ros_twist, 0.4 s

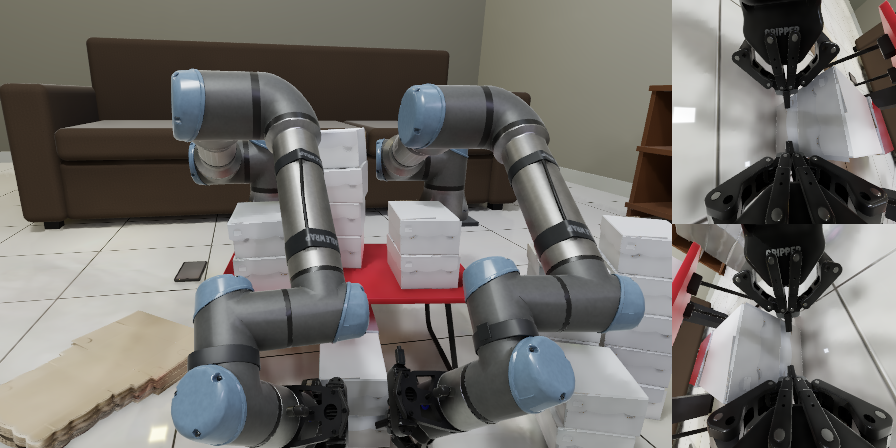R 629 -146 58, -57 51 -65, 73 -6 -68, 0. L 635 -63 60, -57 -43 -70, -79 6 61, 1. Camera 1203 -216 569, -95 12 -28, 12 99 1

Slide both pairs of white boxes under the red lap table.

right_twist: {linear: {x: -0.048, y: 0.003, z: 0.000}, angular: {x: 0.02, y: 0.07, z: 0.00}}
right_gripper: {position: 0.000}
left_twist: {linear: {x: -0.050, y: 0.004, z: 0.000}, angular: {x: 0.00, y: 0.00, z: 0.00}}
left_gripper: {position: 0.000}
